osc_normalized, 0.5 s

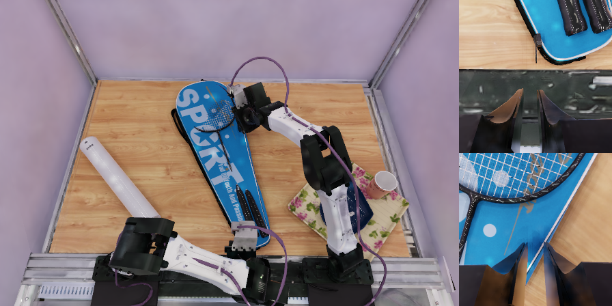R 490 -28 52, 49 42 -76, 63 -78 -3, 16. L 23 -13 74, 69 4 -72, 0 -100 -5, 13. Camera -162 14 982, 50 0 -86, 1 -100 1

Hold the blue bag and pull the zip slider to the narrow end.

[-0.187, -0.172, -0.222, -0.139, 0.232, -0.033, 0.36, 0.065, 0.049, 0.061, -0.006, 0.051, -0.042, 0.55]
